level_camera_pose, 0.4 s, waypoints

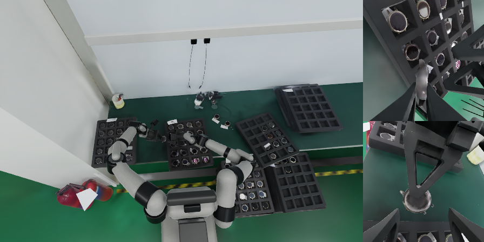R -105 1172 528, -87 46 15, -7 -42 91, 57. L -151 1187 522, 66 75 2, 73 -63 -25, 11. Camera 1316, -1 87 49, 100 1 0
R474793382413546515493458591057 L462797381566575502573437475011

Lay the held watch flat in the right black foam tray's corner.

R469798380409538515499461592057 L462797381566575502573437475000
